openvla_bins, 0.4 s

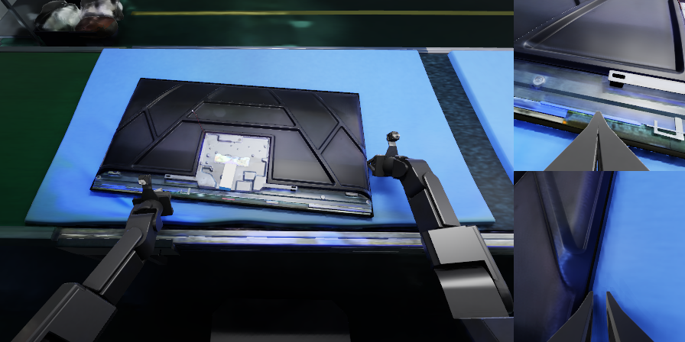R 392 -26 880, -23 -12 97, 97 1 23, 13. L -304 66 813, -8 -43 90, 100 -8 5, 0. Camera 806, 0 -48 -88

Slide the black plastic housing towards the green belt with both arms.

128 129 129 128 128 128 38 128 129 129 127 128 128 0
